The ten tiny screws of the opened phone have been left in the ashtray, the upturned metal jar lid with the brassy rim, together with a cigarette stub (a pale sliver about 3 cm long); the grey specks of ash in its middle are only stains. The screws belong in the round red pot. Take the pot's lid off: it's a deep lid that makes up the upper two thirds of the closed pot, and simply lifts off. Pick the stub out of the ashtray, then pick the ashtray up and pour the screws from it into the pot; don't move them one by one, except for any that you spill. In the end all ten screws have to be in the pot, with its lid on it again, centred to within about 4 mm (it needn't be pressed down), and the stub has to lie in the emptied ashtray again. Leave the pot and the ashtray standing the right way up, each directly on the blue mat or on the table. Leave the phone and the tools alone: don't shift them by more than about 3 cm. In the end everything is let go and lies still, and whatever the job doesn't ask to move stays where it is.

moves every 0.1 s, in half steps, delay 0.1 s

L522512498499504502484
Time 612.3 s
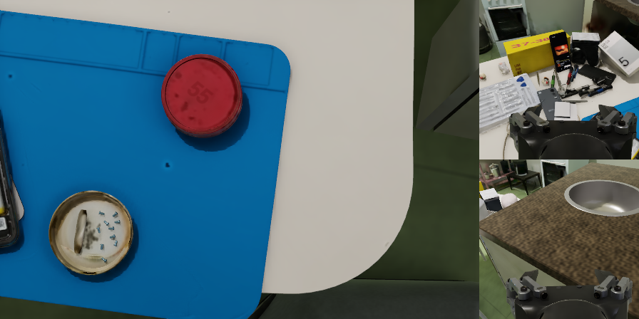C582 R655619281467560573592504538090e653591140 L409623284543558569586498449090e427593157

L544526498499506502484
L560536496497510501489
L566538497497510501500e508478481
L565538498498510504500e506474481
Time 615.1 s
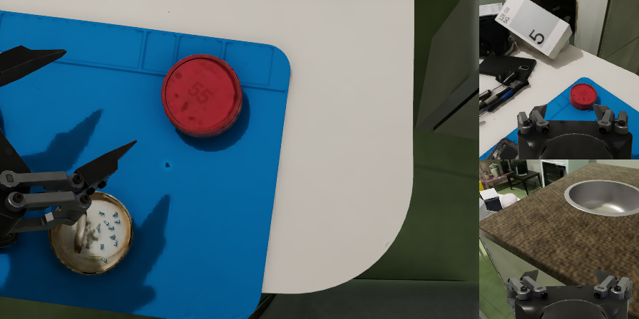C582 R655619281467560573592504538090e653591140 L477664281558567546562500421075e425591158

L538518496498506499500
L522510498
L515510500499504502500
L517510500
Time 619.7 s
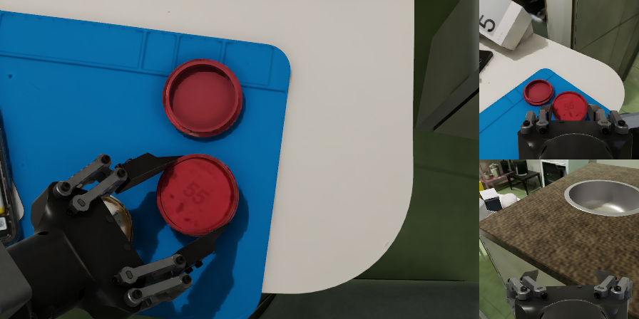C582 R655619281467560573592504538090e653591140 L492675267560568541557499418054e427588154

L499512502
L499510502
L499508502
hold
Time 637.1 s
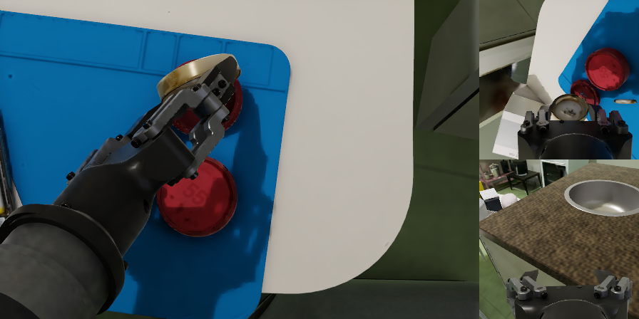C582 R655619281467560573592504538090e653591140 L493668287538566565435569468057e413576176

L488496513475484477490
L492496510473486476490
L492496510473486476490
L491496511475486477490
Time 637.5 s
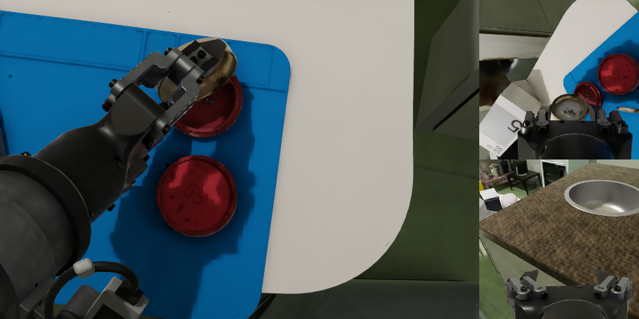C582 R655619281467560573592504538090e653591140 L492668288545570555453571447057e413578176

L492496510475486477490
L491498507475486477490
L489498506475488477490
L485502494473488476490
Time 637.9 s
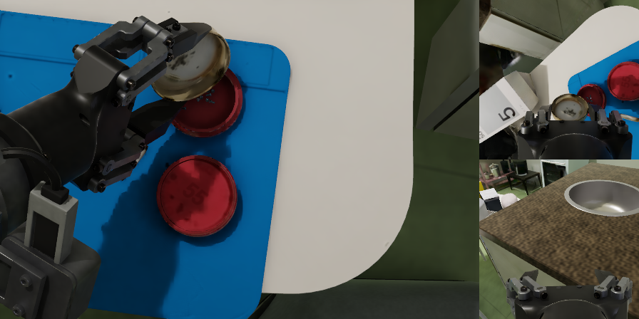C582 R655619281467560573592504538090e653591140 L491667289553571546473566430057e412579178

L479502487473486476490
L476506475473484476490
L472508467473484476490
L470510456471486475490
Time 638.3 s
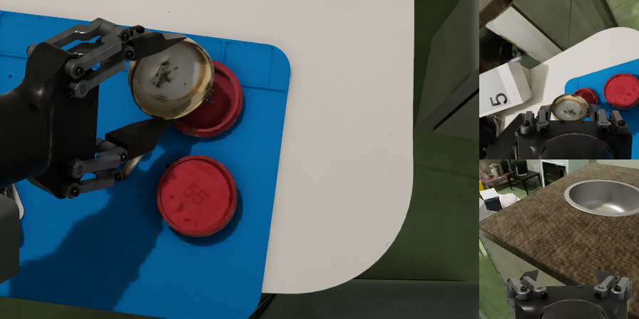C582 R655619281467560573592504538090e653591140 L488668285562568538492554416057e413580177

L468510450471486475490
L468514446471484475490
L468518442471484475490
L468518442471486475490
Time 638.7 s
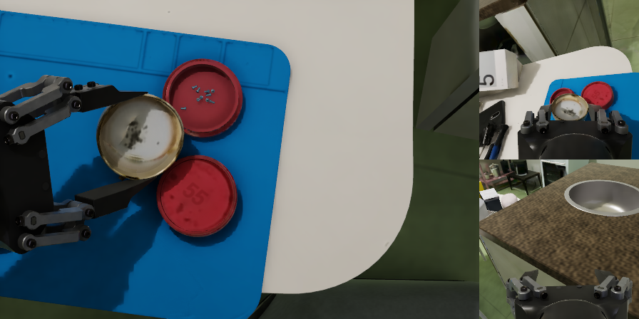C582 R655619281467560573592504538090e653591140 L483669275571563532510536407057e415579171

L470516447474488479490
L480514464484492487490
L484516470484492487490
L489514469481492484490
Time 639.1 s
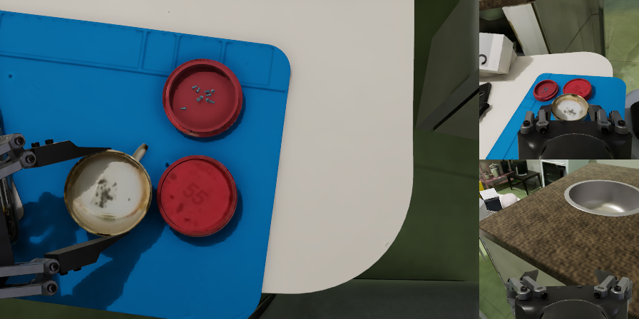C582 R655619281467560573592504538090e653591140 L478672267577557529521520404057e416578168

L487518469482492486490
L492512477489494491490
L494512483487496490490
L495512485486494488490
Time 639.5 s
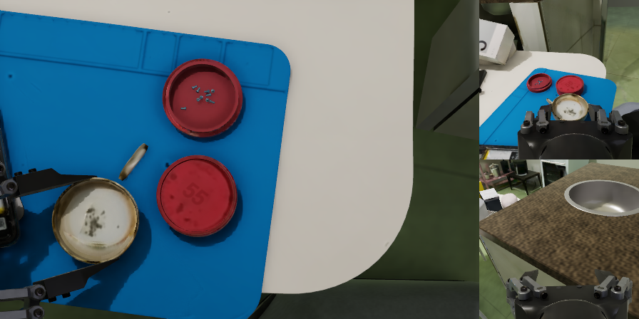C582 R655619281467560573592504538090e653591140 L476674262581552527528507404057e416577169

L496512490489496491490e498510506
L499510493495500496490e503514499
L500510500
L502512496
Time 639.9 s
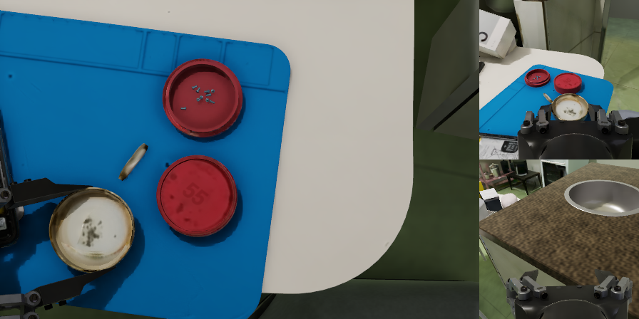C582 R655619281467560573592504538090e653591140 L475676261583550526530501405057e415579171

L502510496
L501506498
L501506498
L503504499e505510493
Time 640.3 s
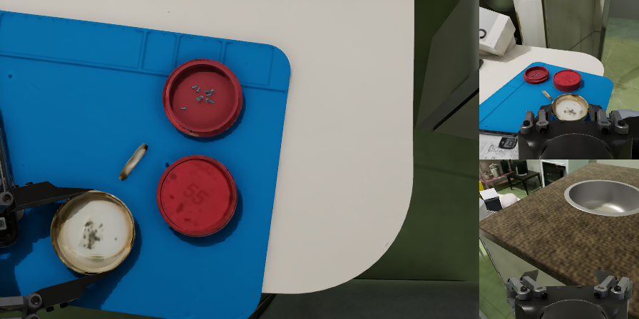C582 R655619281467560573592504538090e653591140 L475678261583550526530500405057e415579171

L503502499e505508493
hold
L502502496
L502502496
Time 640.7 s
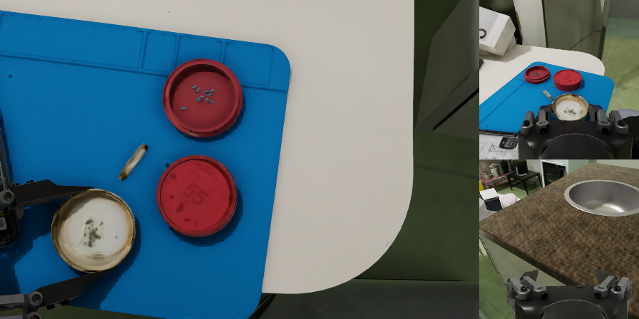C582 R655619281467560573592504538090e653591140 L475678261583550526530501405057e415581171

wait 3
L501500498500500500515
L501500498500500500515
L501484503497494503511
L501470507496488505500
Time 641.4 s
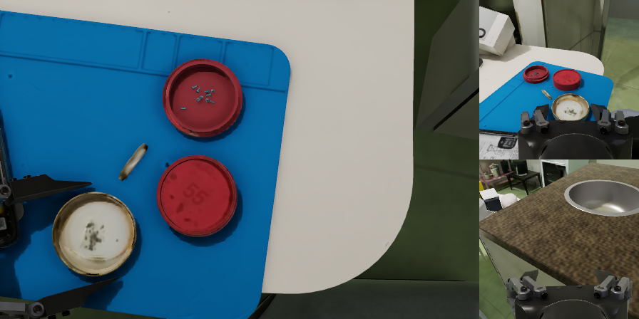C582 R655619281467560573592504538090e653591140 L475678261582550526531500405069e416580170

L507474516496476509460
L506486522495468513460
L511490520493466512460
L513492522493466512473
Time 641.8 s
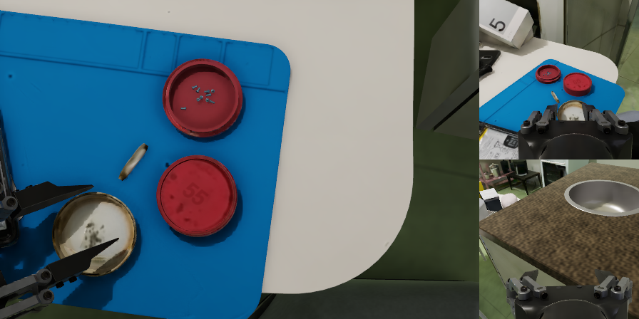C582 R655619281467560573592504538090e653591140 L475675264572558538548498412034e421578160

L512494518494470510484
L511494515494474509494
L507496514494480509500
L508496507498490506500
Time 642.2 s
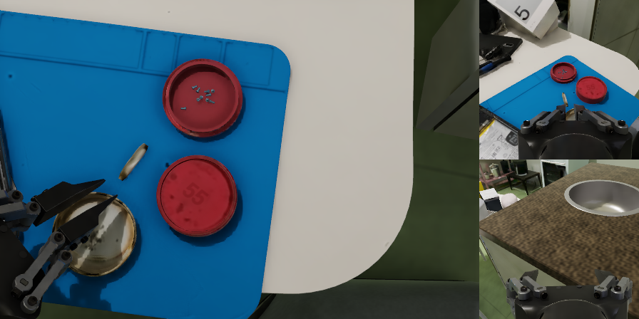C582 R655619281467560573592504538090e653591140 L476675267558565549566498425013e426577153

L506496507498490504500e515508484
L501500509497484507500e516510481
L506496513497482507500
L508496512498482506500
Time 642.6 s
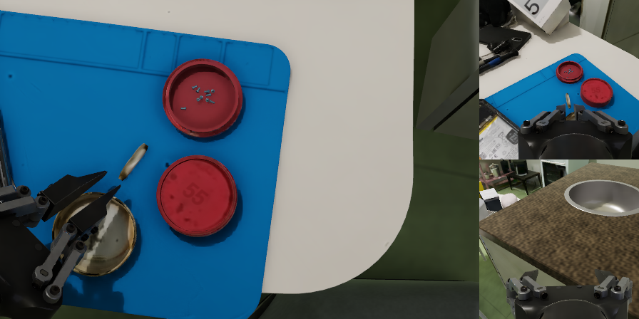C582 R655619281467560573592504538090e653591140 L476675269549569552573500432013e429579150

L507496509499490502500
L506496502
hold
hold
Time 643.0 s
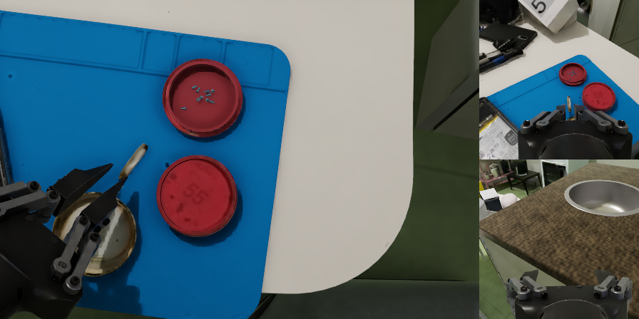C582 R655619281467560573592504538090e653591140 L477675270545571555577500436013e430580149

hold
L505510509500496500500
L509520515500494500500
L514522512500494500500
L511520511
L509514506500498500500
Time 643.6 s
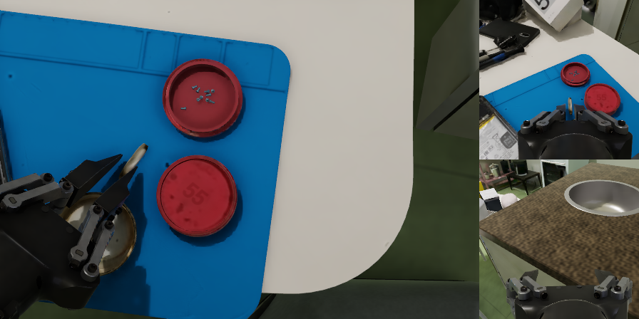C582 R655619281467560573592504538090e653591140 L479678272543571556580500439013e429583151

L502510505
L501506503500498500492
L497506501500498500492
L496504498
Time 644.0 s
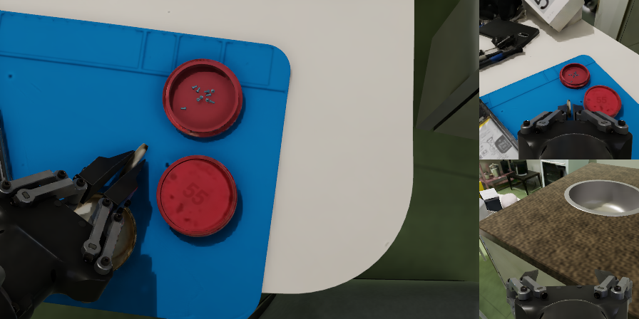C582 R655619281467560573592504538090e653591140 L480679273543570557580500440007e428584152

L496504498
L496504498
L496504498
L496488498499500502507
L496472498
L493460484
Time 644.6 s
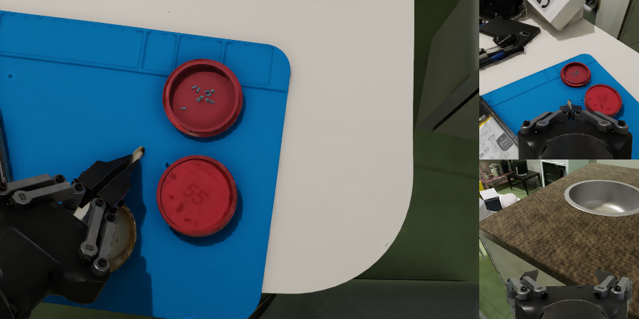C582 R655619281467560573592504538090e653591140 L479678273542571557580500440005e429583151

L487462469
L479480457
L478496459
L480504464
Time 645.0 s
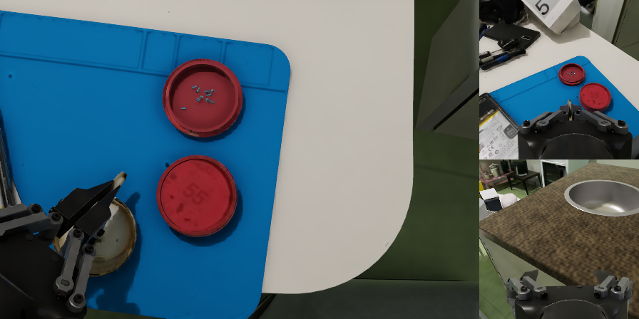C582 R655619281467560573592504538090e653591140 L477673266542570557580500440005e434577144

L484502470
L490500481
L495508491
L499514497
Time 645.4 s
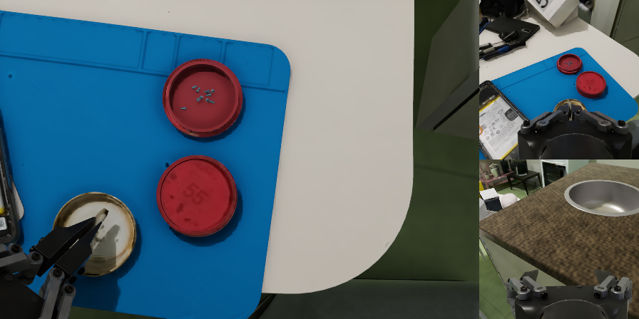C582 R655619281467560573592504538090e653591140 L474674261542571557580500440005e438573140

L500516500
L500510500
L500508500
L500510500
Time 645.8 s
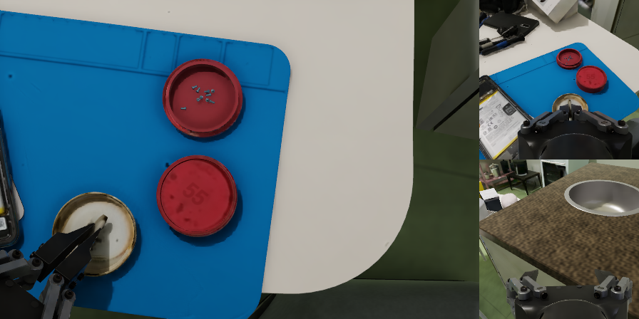C582 R655619281467560573592504538090e653591140 L473677260542571557580500440005e437574141

L501510503
L501508503
L501502503
hold
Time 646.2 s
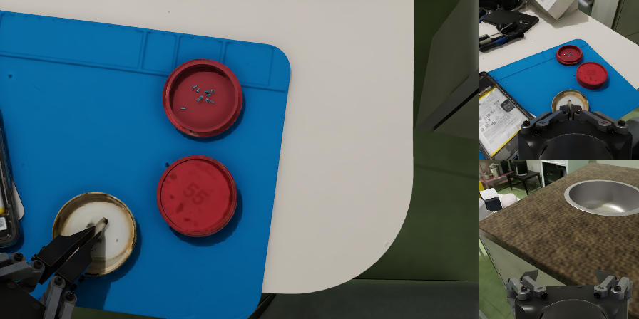C582 R655619281467560573592504538090e653591140 L473679260542571557580500441005e437575141

hold
hold
L501500503500500500514
L501498503500500500509
L504484502500502500506
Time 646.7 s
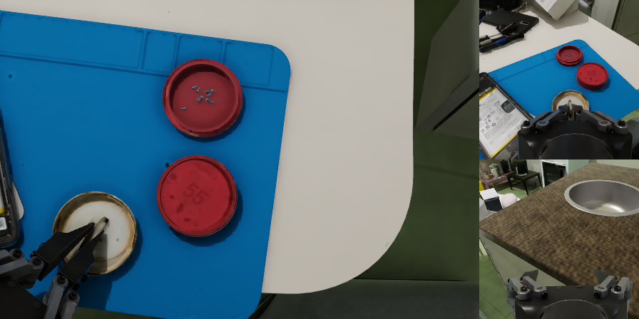C582 R655619281467560573592504538090e653591140 L473678260542571557580500440011e437575142

L506468500500506500500
L521472506501518498540
L533484509501528498540
L535492514503532499540
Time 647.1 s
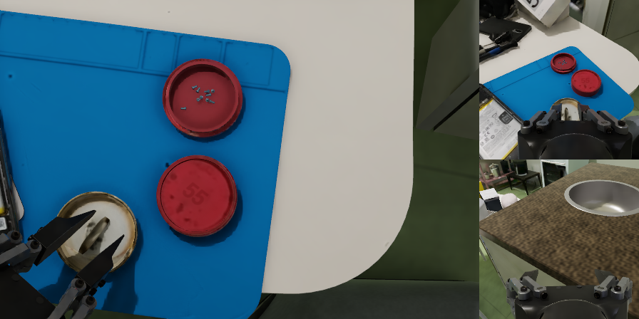C582 R655619281467560573592504538090e653591140 L477674261547570553575500433035e434573144

L534496516503532499525
L520498510503520499513
L516498509503518499505
L521500506501520498500
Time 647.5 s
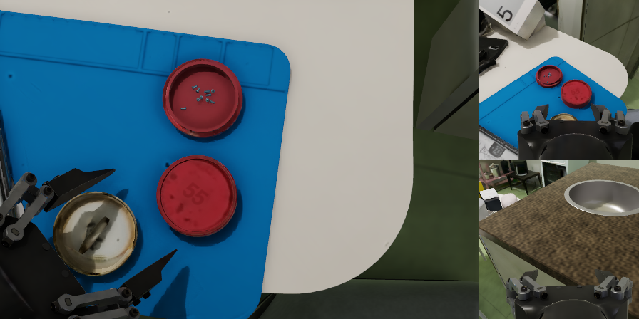C582 R655619281467560573592504538090e653591140 L482674263557569544561500421069e426575153

L522500509501520498500
L514500503500510500500
L511500505500508500500
L514498503500510500500
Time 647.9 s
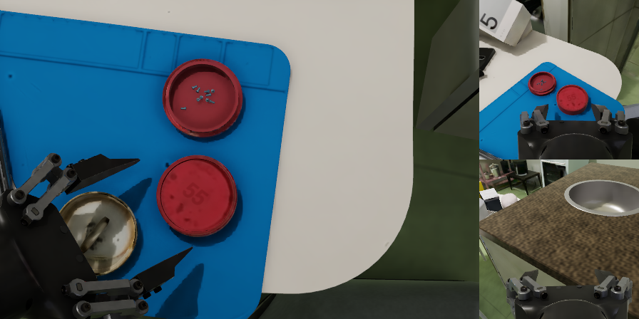C582 R655619281467560573592504538090e653591140 L486674264562569538552500414069e421576159

L513498505501512498500
L512498503501512498500
L511500505501510498500
L514500503501510498500
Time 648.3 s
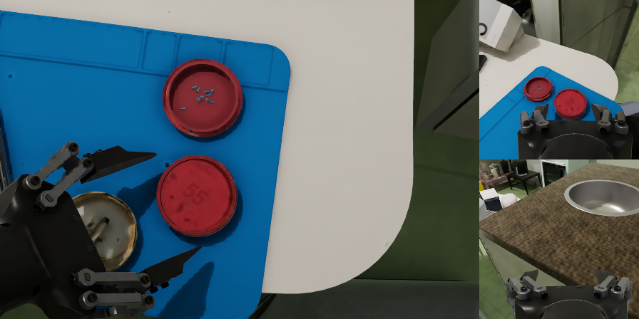C582 R655619281467560573592504538090e653591140 L488674265565568533545500411069e419576164

L510498502500506500500
L504498502
hold
hold
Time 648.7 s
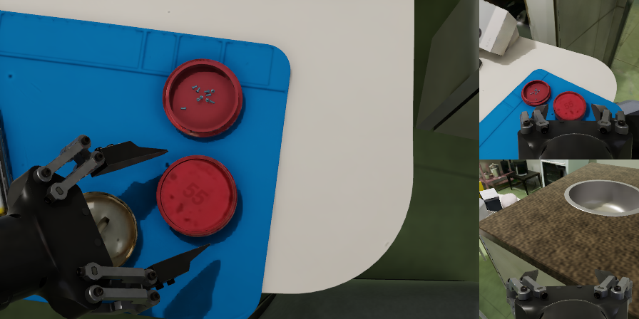C582 R655619281467560573592504538090e653591140 L489674266566568531542500409069e417576167

hold
L507506503
L511516505
L511520505
L509518504
L506512502
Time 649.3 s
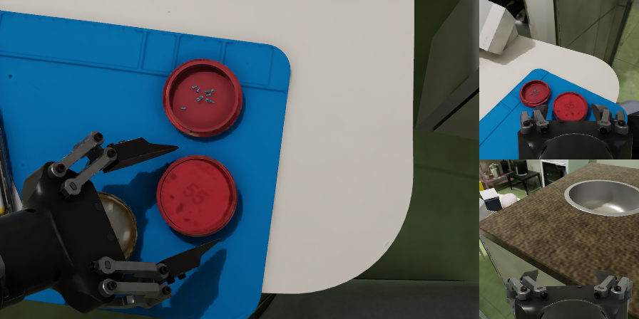C582 R655619281467560573592504538090e653591140 L491677267566568531542500409069e415577170

L504508500
L502504501500500500478
L502500501500500500478
L500500500500500500485
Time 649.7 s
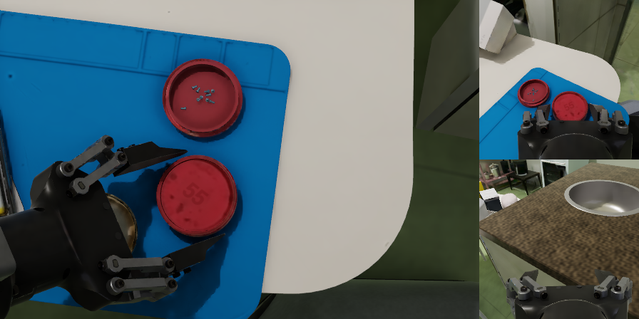C582 R655619281467560573592504538090e653591140 L492678267566568531542500409059e415577172

L500500500500500500493
L500500500500500500493
L500500500500500500493
L500484500
L501466503
L503466529
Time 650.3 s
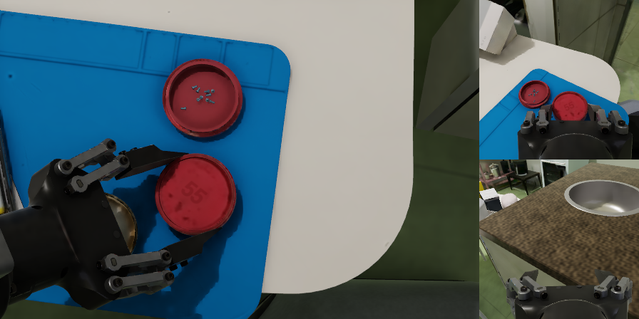C582 R655619281467560573592504538090e653591140 L492676267566569530542500409055e415577172

L504476549
L502486542
L500496537
L501500535
